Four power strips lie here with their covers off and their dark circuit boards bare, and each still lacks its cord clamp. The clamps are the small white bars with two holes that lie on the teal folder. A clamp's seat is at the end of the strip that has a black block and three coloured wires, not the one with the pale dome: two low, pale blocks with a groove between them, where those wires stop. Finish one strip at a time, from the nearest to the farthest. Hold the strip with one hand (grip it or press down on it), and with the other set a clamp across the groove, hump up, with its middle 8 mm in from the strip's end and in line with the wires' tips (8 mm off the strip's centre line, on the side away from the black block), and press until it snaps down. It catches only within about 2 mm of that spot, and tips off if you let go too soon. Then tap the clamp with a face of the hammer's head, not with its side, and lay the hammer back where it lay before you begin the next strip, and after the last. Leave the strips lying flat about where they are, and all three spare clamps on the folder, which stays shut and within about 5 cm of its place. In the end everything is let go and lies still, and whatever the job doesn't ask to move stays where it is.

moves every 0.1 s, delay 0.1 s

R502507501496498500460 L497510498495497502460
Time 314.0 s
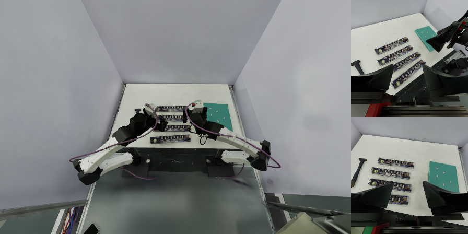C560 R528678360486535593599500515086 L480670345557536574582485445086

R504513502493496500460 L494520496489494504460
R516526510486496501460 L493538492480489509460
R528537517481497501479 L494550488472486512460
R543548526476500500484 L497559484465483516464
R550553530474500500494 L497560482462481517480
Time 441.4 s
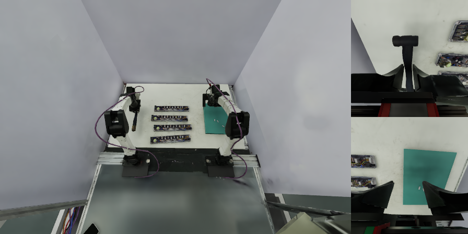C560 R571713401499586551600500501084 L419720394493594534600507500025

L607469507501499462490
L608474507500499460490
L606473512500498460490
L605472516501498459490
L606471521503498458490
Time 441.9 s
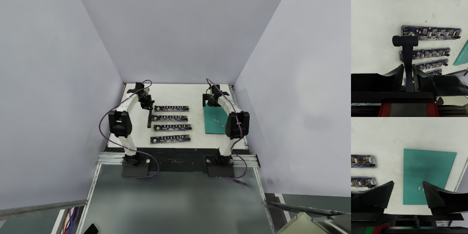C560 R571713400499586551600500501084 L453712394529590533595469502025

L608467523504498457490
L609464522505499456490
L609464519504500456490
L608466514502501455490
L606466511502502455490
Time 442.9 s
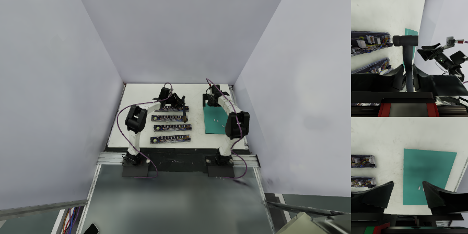C560 R571713400499586551600500501084 L521708401583545534544411511025

L533508497505505484490
L518505496505504490490
L512498496505504492490
L511486498507504492490
L510479499508504491490
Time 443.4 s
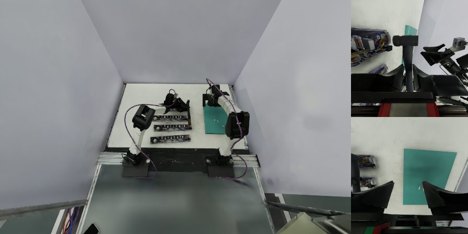C560 R571713400499586551600500501084 L529720400586539531537408515025

L510478499508504492490
L510479498507504492490
L510481497506504493490
L510481497506504493490
L508482498506504493490
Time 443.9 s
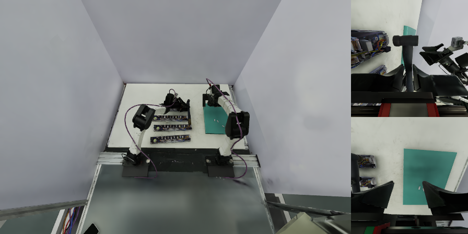C560 R571713400499586551600500501084 L529718400587537532535407513025

L508485498505503494490
L506489499504502496490
L505493499503501498490
L503497499
hold
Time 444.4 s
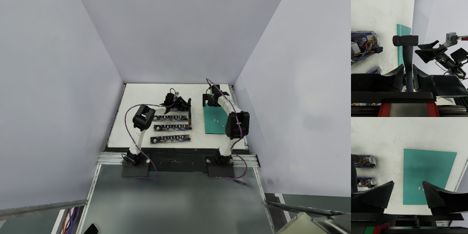C560 R571713400499586551600500501084 L531714400590531530530405508025

hold
L498500502
L498501502
L498501502
L499501502
L499501502
L498504503
L496508505499499501490
L497520505497499502490
L498532505495499503490
L499546503492499505490
L498552502491499505490
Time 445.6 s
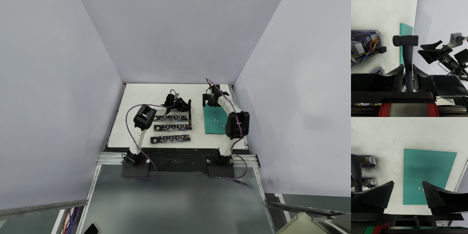C560 R571713400499586551600500501084 L532720399590533529532406511025

L499528504496499503490
L501505506499499501490
L499484504501499500490
L499463503504499498490
L485455496504500506490
L472447489503501513490
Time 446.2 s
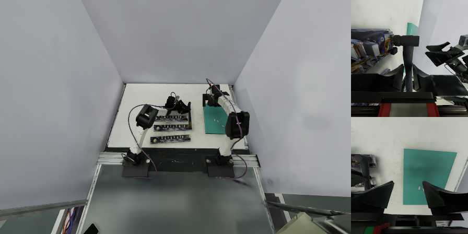C560 R571713400499586551600500501084 L532726399590535527533406513025

L443453485505502523490
L418468485506502529490
L399492486505501535490
L391514485501500539490
L392525480498500541490
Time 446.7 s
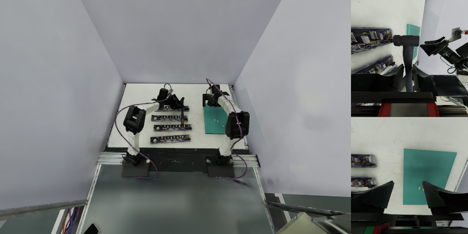C560 R571713400499586551600500501084 L511709398580551532553415503025

L395524475497501540490
L398515474499502539490
L398507476501503538490
L397503479502503538490
L396503480501502538490
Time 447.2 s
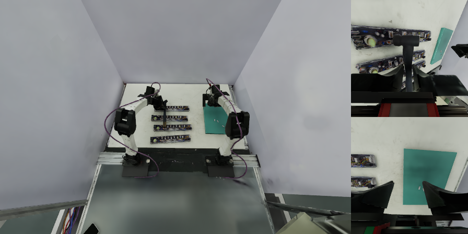C560 R571713400499586551600500501084 L475716397550579536584446503025

L396504480500502539490
L396504480500501539490
L396503481500501539490
L396503481500500539490
L401506483500499537490
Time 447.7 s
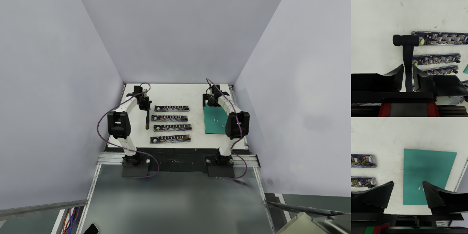C560 R571713400499586551600500501084 L439718396514590542599484502025

L405509487502498535490
L432524491502498526490
L456536494502498518490
L480539494501499510490
L492540493498499506490
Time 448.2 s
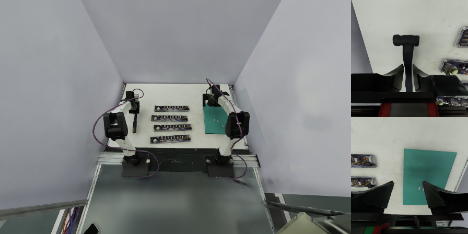C560 R571713400499586551600500501084 L414728393487589544599513505025

L496534493496499504490
L497528490494499503490
L497519490495499503490
L497514490496499503490
L497511491496499503490
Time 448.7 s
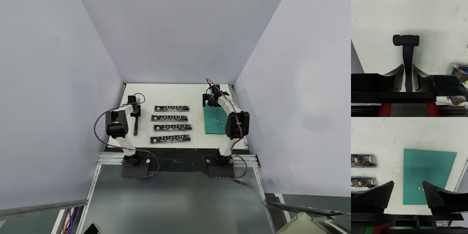C560 R571713400499586551600500501084 L414738392486589543599513505025

L497511491495499503490
L497509490495499503516
L497508490495499503516
L497500489497499503515
L497494486497499503500
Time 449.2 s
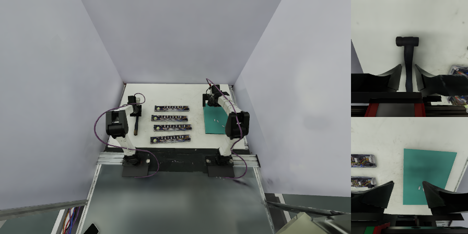C560 R571713400499586551600500501084 L413738393486588546599514505039

L499480477493499503500
L500466471490500502500
L500456474490500502540
L499451482492500502540
L498460489495500502536
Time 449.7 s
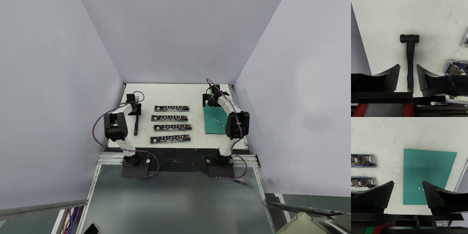C560 R571713400499586551600500501084 L413729392484587546599515506064

L498472489495500502508
L499487485494500501505
L499495484493500501500
L499497484493500501500
L499496485494500502500
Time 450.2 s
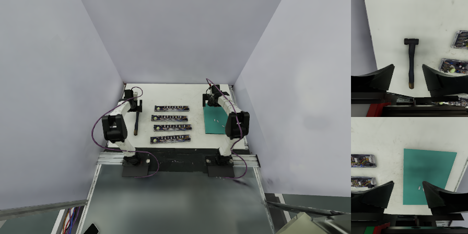C560 R571713400499586551600500501084 L413721394484586548599515506085

L499496486494500502500
L499496486494500502500
L499496488495500501500
L499496490496500501500
L500498493497500501500
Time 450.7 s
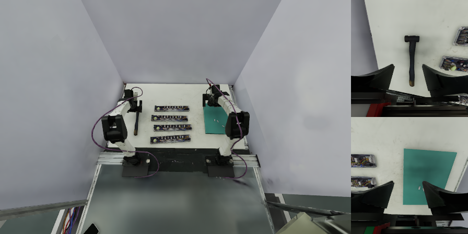C560 R571713400499586551600500501084 L413720391483588545599516506085

L500501495
L500502498
L500502500
hold
hold
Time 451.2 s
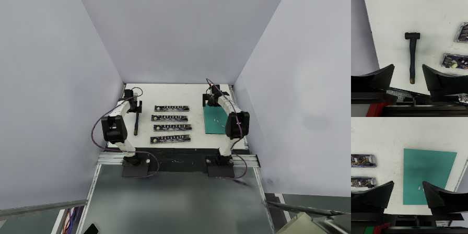C560 R571713400499586551600500501084 L413719390482589543598517505085

hold
hold
hold
hold
hold
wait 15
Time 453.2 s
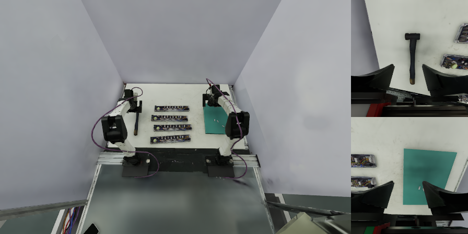C560 R571713400499586551600500501084 L413719390482588543598517505085

done
